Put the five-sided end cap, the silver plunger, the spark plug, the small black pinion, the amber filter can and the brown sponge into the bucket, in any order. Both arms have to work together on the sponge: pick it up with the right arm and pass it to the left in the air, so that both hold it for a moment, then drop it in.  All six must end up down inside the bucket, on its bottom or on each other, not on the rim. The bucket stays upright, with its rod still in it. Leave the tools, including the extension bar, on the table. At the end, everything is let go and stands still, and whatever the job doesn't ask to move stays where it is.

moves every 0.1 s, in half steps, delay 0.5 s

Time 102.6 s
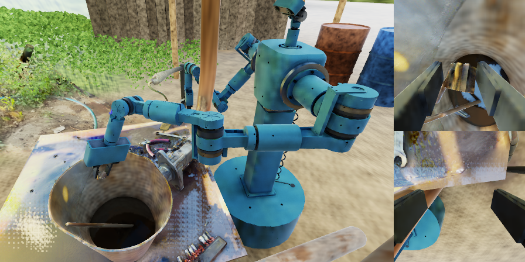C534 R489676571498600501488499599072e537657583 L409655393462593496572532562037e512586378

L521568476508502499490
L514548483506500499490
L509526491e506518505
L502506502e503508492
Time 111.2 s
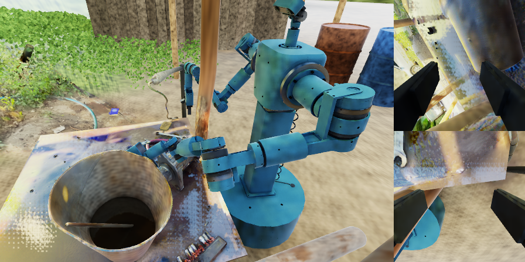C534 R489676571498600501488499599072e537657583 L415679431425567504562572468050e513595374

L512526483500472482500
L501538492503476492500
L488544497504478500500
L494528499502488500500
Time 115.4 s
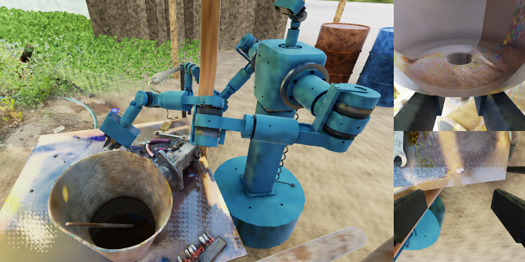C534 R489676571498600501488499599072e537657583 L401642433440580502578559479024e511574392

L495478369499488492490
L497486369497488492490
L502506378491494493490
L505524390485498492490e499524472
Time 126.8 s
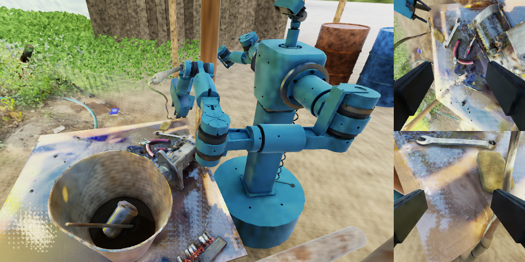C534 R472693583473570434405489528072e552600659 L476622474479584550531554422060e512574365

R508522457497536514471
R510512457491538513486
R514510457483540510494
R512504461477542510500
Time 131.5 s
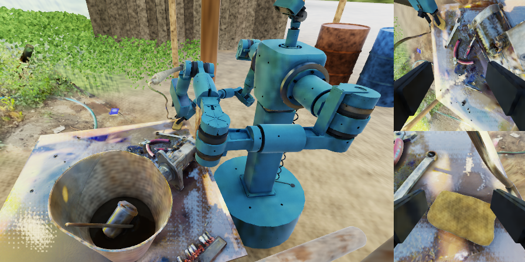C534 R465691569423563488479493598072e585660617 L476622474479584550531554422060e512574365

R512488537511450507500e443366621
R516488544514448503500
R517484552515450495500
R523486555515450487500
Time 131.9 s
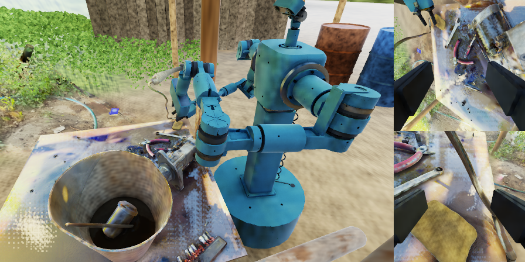C534 R463688573419546465452479585072e590645636 L476622474479584550531554422060e512574365

R519498552518456480500
R512514537521462474500
R500526516520472478500
R491538493520482484500
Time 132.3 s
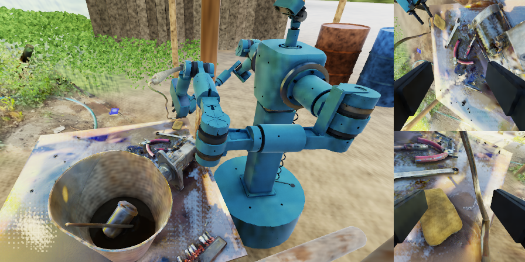C534 R469686579438549438422474557072e577620656 L476622474479584550531554422060e512574365

R493522489511490493500
R494500495
hold
hold
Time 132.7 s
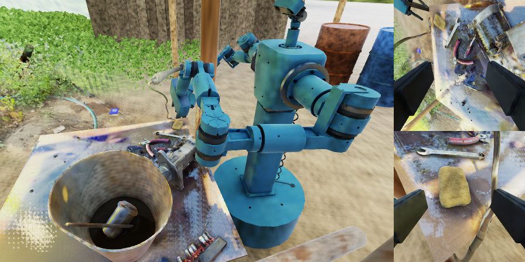C534 R473690587468567433406484530072e559601661 L476622474479584550531554422060e512574365

hold
R498516496510488501500
R495530491522476502500
R487532487522480500500
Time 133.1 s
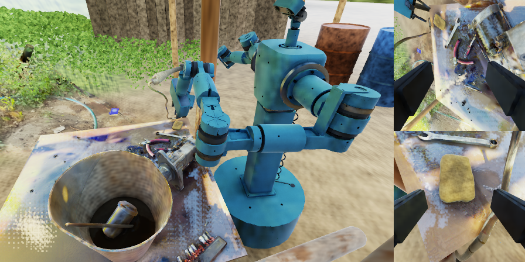C534 R472693585473571434404486524072e551600658 L476622474479584550531554422060e512574365

R486534482519486496500
R491530475509498489500
R491522469502508484500e472524475
R493514471500514482500e478526478
R495510469498516480500
R498504484499508490460
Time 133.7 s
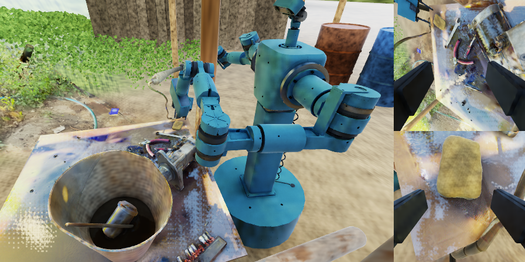C534 R471701583483581443401485508072e544601654 L476622474479584550531554422060e512574365

R499500494500500498460
R500500500500500500460
R498500500500500500460
R502500500500500500460
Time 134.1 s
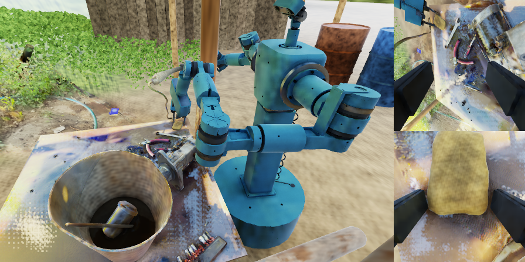C534 R470705577490583445402499518072e537604650 L476622474479584550531554422060e512574365

R502500500500500500460
hold
hold
hold
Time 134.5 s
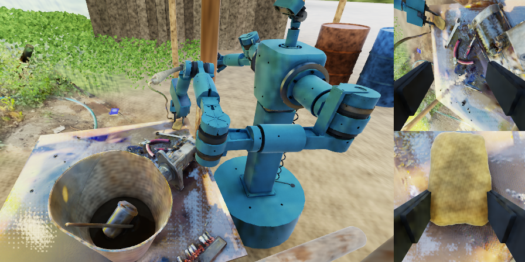C534 R470705577490583445402500518052e536604649 L476622474479584550531554422060e512574365

hold
R506486481492506495490
R510472461485510490490
R516454441478514484490
R523442428470518477490
R524432420468518475490e516520502
R525426416467520472490e516524500
R523426416467520470490
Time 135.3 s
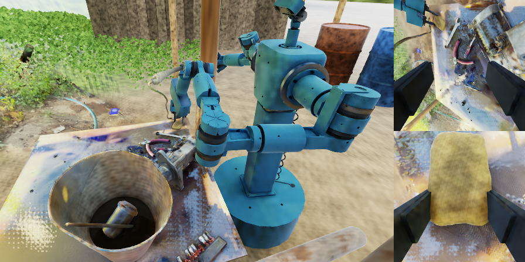C534 R470702572491580441403505522052e536605649 L476622474479584550531554422060e512574365

R520426420467518468490
R510424421467518468490
R506424420467518466490
R499428411469514469490
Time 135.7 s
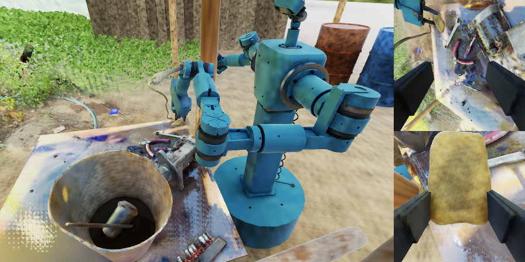C534 R475686555495565424410530532052e538607649 L476622474479584550531554422060e512574365

R492430403471512469490
R501436396474504477490
R511442391477498488490
R513444389481494494490
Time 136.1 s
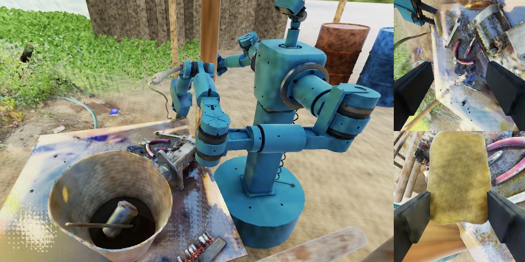C534 R478669537497545411427560533052e537610647 L476623474479584550531554422060e512574365

R515444391484492498490
R514450405487490505490
R510454419491490511490
R506464440495492512490
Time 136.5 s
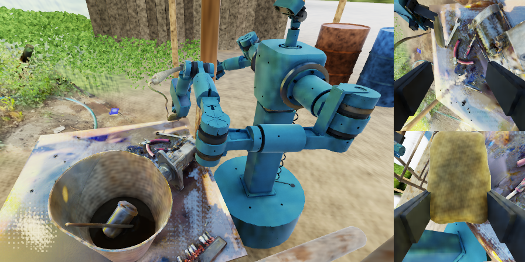C534 R478655515499527404441578522052e531616639 L476623474479584550531554422060e512574365

R506474458497494510490
R502486480499498506490
R501496494
Re504510496
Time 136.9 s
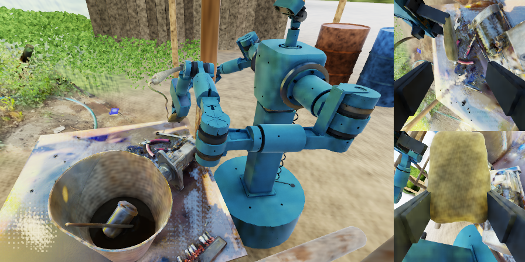C534 R481644494505517402438578511052e524620629 L476623474479584550531554422060e512574365

Re504510496
hold
hold
hold
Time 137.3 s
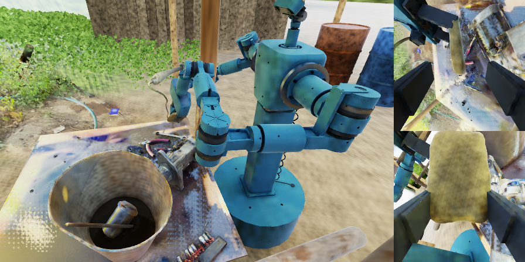C534 R481641489506516402434575508052e520620625 L476623474479584550531554422060e512574365

hold
hold
L483520506501490494500
L468540515499478488500
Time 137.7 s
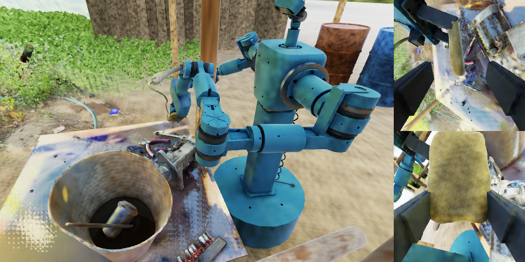C534 R481641489506516402434574508052e521621625 L476623474479584550531554422060e512574366

L478546522497484490500
L489546525497492494500
L494538519497494494500
L495528514498494496500
L497512508500496498460
L500502502500500498460
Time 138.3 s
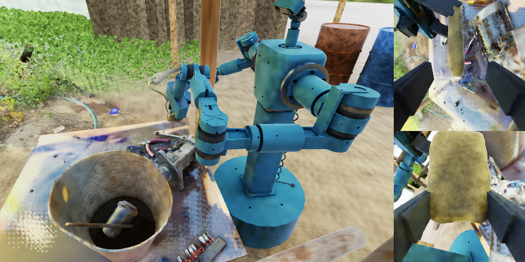C534 R481640489506516402433574508052e521621625 L472629477479586547542551425060e511576370

L500500500500500500460
L500500500500500500469
L500500500500500500484
L500500500500500500490
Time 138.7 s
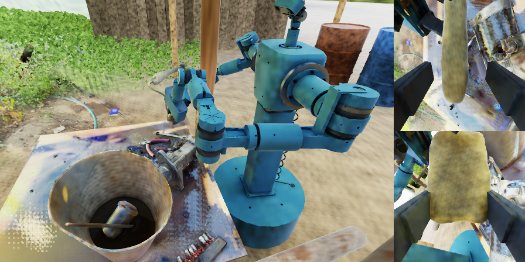C534 R481640489506516402433574508052e521621625 L471636480480587545547549426047e511578375

L500500500500500500490
L500500500500500500490
hold
hold
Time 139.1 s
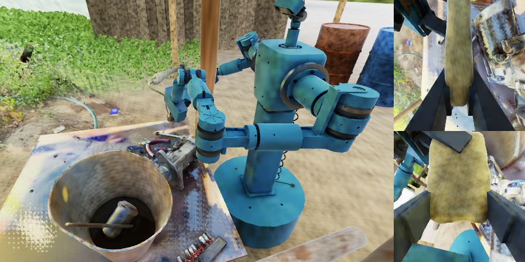C534 R482641489506516402433574508052e520621625 L471635480480587545547549427011e511579375

hold
hold
hold
hold
R500500500500500500521
R500500502500500500521
R500500500500500500515
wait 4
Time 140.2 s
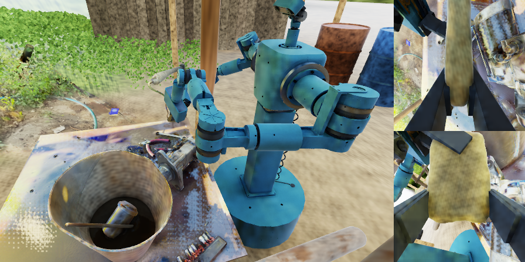C534 R481641489506516402433574508071e521621625 L471635480480587545547549426011e511579375

R502500518
R504500537
R506502543
R508502543
R504502524 L488496479500496498490
R499502506 L476490457502490496490
L461484434507484493490
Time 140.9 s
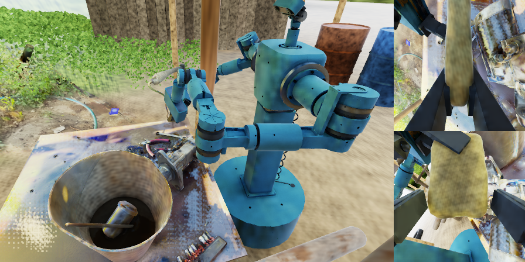C534 R481641492506516402433574508072e522620627 L471635480480587545547549426011e511579375

L450480415507482491490
L442478400507478489490
L441474393509476489490
Re504510496 L441474389511474491490
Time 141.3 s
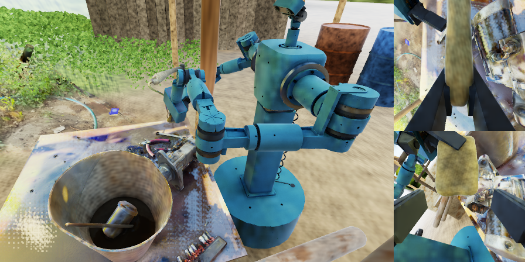C534 R482641498506517402433574509072e525620631 L468635476480587545550549428011e511579371

Re504512496 L441476387511472491490e519516436
L443476390513472489490e520516444
L445478390513472489490
L447482386513472491490
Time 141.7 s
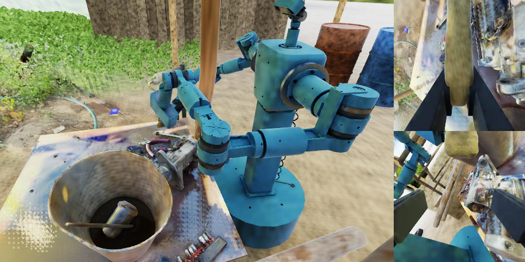C534 R482641498506517402433574509072e525620631 L457630455480586547565548441011e514579358

L450484384513470491490
L454490381511468489490
L458498381511470487490
L469516386508472485490e512514477
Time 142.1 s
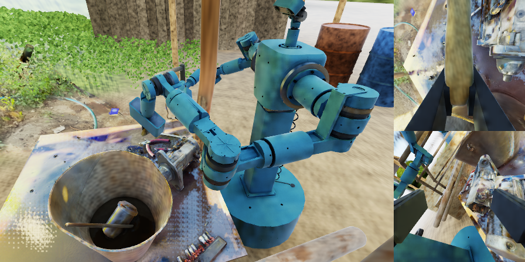C534 R483641498506516401433574508072e526621631 L444625431476583551579547460011e518581345

L479532393502472482490e509516487
L492556401498474478490
L500572401494476475490
L510580404491478475490
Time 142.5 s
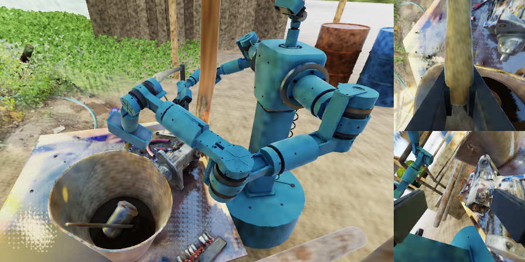C534 R483641498506516402433574508072e526621631 L434623405471580552589542484011e522581336

L516584407489478475490
L521584410489476475490
L525586412489476475490
L524574422488478479490
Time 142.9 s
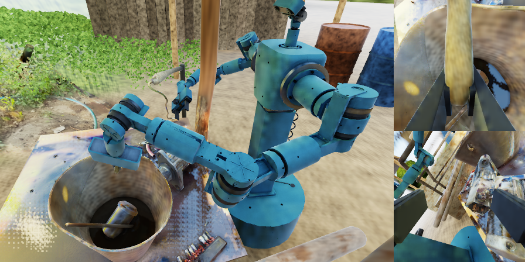C534 R483641498506516402433574508072e526621631 L431634382475585545596527503011e523584334

L523564434489480485490
Re504510496 L517546451491486489490
Re504510496 L514532465493490491490e497516514
L506516483496494496490
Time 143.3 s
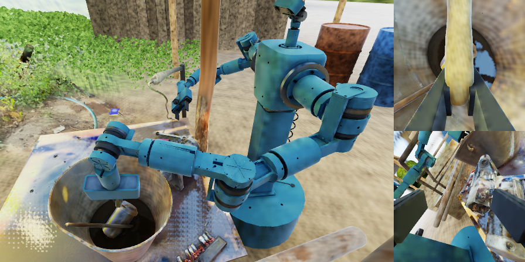C534 R483641498506516402433574508072e526621631 L436652361485593534598509519011e523587336

L502506500
hold
hold
L500500500500500500514
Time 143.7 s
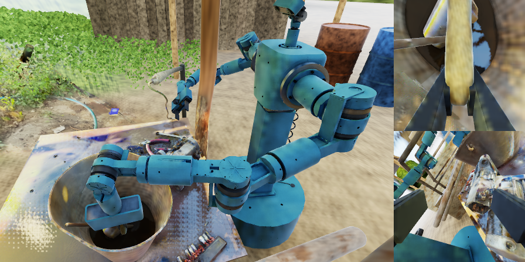C534 R483641498506516402433574508072e526622631 L440663350491596525596502529011e522590338

L500500500500500500512
L500500500500500500505
hold
hold
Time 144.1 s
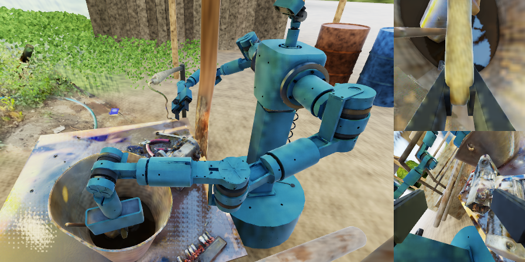C534 R483641498506516402433574508072e526622631 L440664349491596525595501530011e522591339

hold
L499478514
L497456526502500498500
L496430538
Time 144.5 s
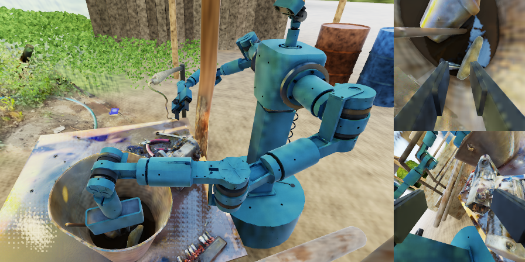C534 R483641498506516402433574508072e527622631 L440664349491596525595501530023e522591338

L495410550502502498500
L496398558500504500537
L496392562500502502537
L496390560500500504524
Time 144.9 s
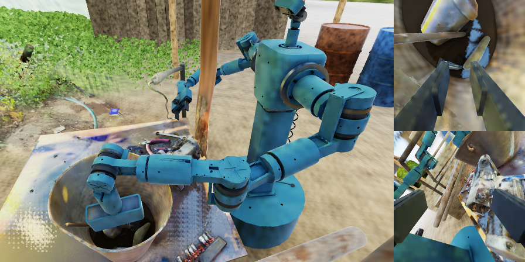C534 R483641498506516402433574508072e527622631 L440660352492596526595500530023e521588339

L496390560500498504509
L499436534
L497484508
hold
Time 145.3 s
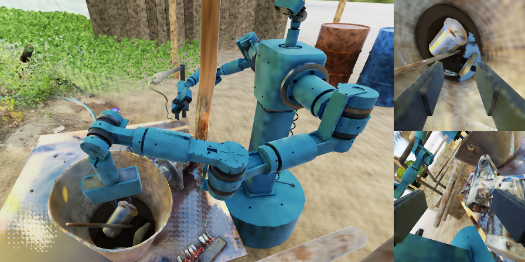C534 R483641498506516402433574508072e527622631 L440638364493596527596499530051e519578341

hold
hold
hold
hold
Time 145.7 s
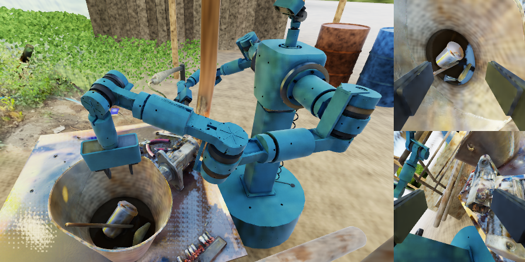C534 R483641498506516402433574508072e527622631 L439624373491596527595501530060e518570344

hold
hold
hold
hold
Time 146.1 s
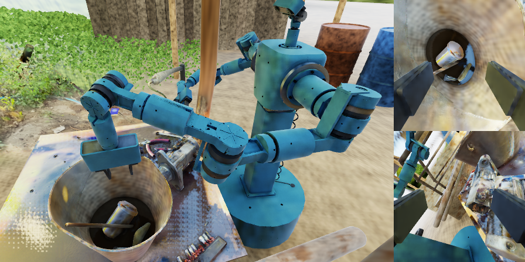C534 R483641498506516402433574508072e527622631 L439624373491596527595501530060e518570344

hold
hold
hold
hold
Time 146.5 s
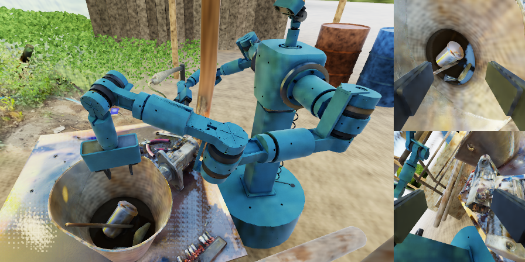C534 R483641498506516402433574508072e527622631 L439624373491596527595501530060e518570344

hold
hold
hold
hold
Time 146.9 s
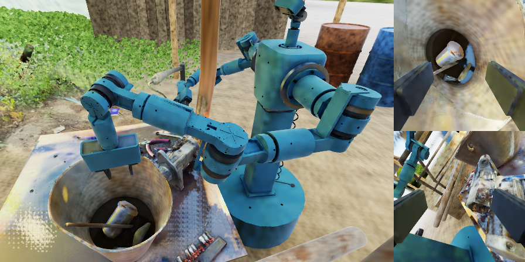C534 R483641498506516402433574508072e527622631 L439624373491596527595501530060e518570344

done
